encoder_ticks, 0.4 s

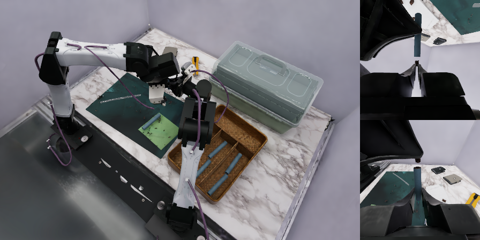R joints 27 135 76 75 -65 12, 399 70 141, -4 99 12, 100 4 2, 17. L joints -47 109 98 -61 -37 99, 386 91 222, 62 24 -75, -57 79 -22, 4. Camera -58 -349 831, 41 32 -85, 62 -79 0
2353,3588,2912,2900,1303,2187,17,1514,3284,3163,1359,1628,3177,4

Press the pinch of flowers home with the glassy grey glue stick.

2353,3590,2914,2894,1305,2185,9,1515,3282,3158,1349,1628,3186,0
